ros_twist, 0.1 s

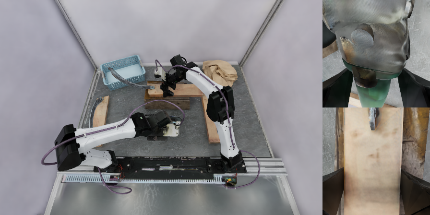R 431 22 118, 3 71 -70, 100 -4 1, 81. L 175 73 119, 34 -25 -91, -93 2 -35, 67. Camera -113 13 855, 49 3 -87, 1 -100 -3

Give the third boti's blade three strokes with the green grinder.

right_twist: {linear: {x: 0.000, y: -0.004, z: -0.004}, angular: {x: 0.00, y: 0.00, z: 0.00}}
right_gripper: {position: 0.040}
left_twist: {linear: {x: -0.037, y: -0.054, z: -0.050}, angular: {x: -0.01, y: -0.01, z: -0.05}}
left_gripper: {position: 0.028}
